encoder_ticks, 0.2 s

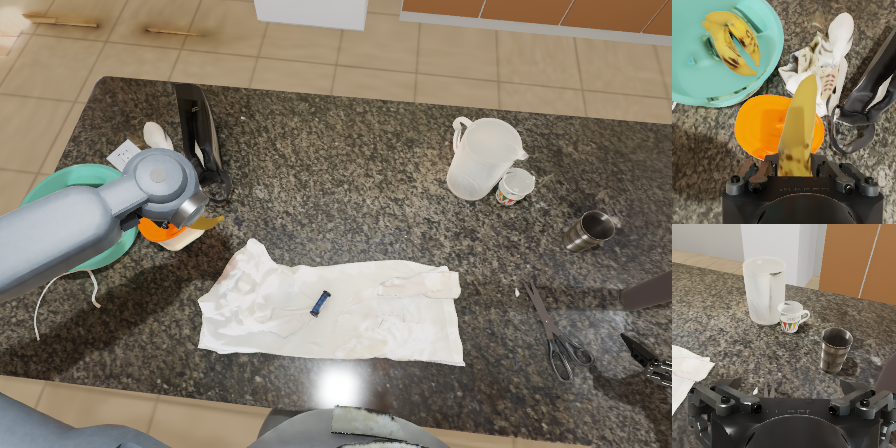R joints -129 52 108 121 50 -34 -51, 293 -466 226, 75 28 -60, 35 -94 0, 103. L joints 121 20 -88 -118 -162 -16 -83, 439 384 164, 27 32 -91, 84 -55 6, 34. Camera 122 31 886, 41 4 -91, 11 -99 0
579,2641,3273,3426,2611,1666,1473,103,3427,2272,1043,707,209,1864,1098,34

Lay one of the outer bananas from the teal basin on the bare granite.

579,2641,3273,3426,2611,1666,1473,103,3468,2366,1027,683,193,1840,1135,32
